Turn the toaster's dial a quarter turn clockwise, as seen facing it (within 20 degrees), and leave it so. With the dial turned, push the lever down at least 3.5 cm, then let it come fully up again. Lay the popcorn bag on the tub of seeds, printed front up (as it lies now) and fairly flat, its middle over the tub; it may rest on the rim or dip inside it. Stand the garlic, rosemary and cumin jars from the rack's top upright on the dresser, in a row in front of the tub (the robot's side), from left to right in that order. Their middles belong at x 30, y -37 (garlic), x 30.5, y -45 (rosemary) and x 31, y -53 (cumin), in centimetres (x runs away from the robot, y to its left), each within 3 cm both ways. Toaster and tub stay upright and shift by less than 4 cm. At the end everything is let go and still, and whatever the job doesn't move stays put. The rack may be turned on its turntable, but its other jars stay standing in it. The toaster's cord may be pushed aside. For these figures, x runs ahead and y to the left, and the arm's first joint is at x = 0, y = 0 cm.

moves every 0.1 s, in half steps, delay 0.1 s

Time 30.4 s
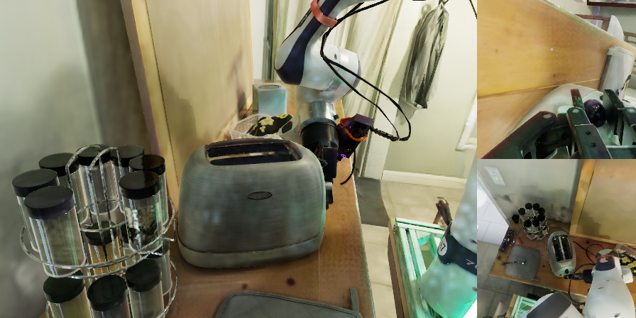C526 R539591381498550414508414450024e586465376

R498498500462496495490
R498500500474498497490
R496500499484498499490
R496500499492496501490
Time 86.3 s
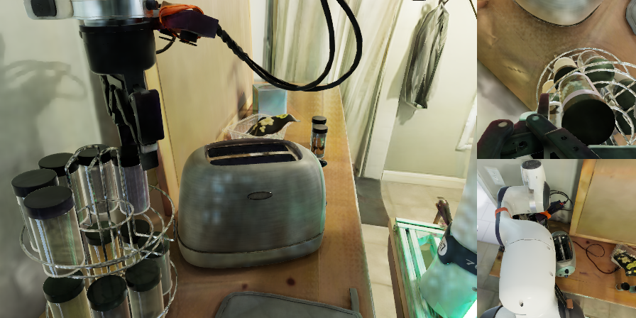C526 R463550347501600501560500420074e581464355

R484508497
R488506498
R492504499
hold
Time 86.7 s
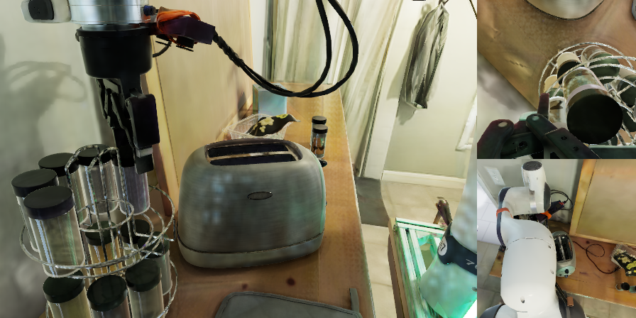C526 R461552347500600500561500420074e580464355

hold
R500496498
R500496498
R500496498
R500496498
R500496498
R500496498
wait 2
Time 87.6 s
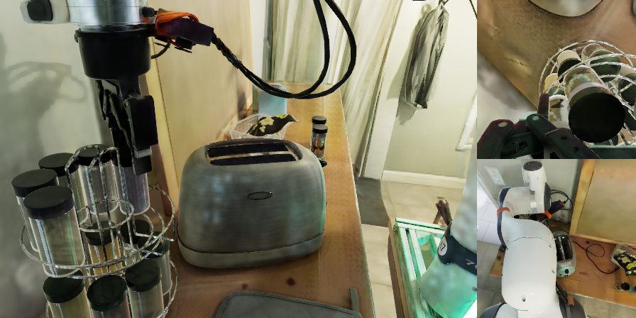C526 R461551347500600500561500420074e580464355

hold
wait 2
R502500500500500498460
R502500500500500498460
R502500500500500498460
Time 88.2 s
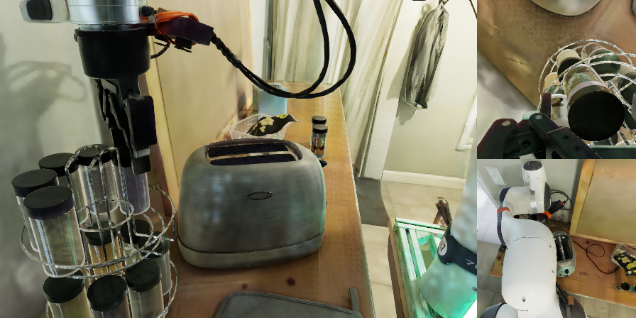C526 R461551347499600499561500420061e580464355

R502500500500500498460
R502500500500500498460
R502500500500500498460
R502500500500500498460
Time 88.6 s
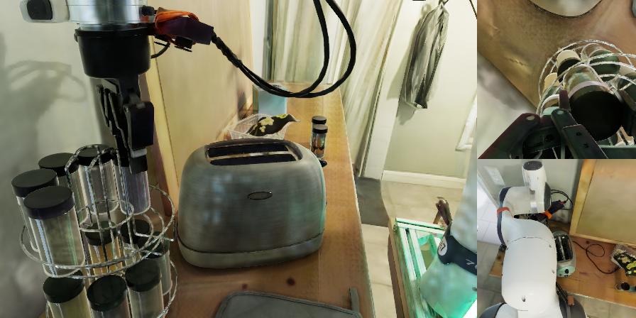C526 R461551347500600500560500420044e580464355

R500500500502500500460
hold
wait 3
R498478500
R498456500
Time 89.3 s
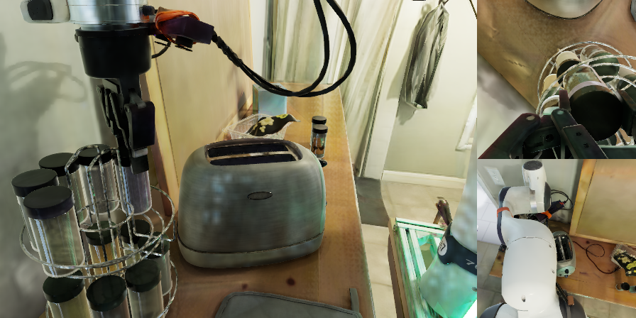C526 R461551347500600500561500420044e580464355

R500432500
R502418500
R504408501
R506404501
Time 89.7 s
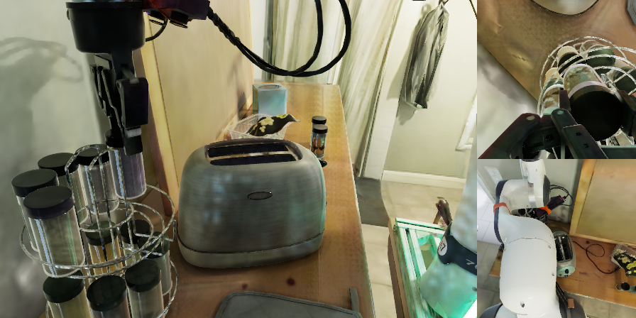C526 R460541347500600500561500420044e580464355

R510394510
R513386521
R532398559500504500490
R550412596500506500490
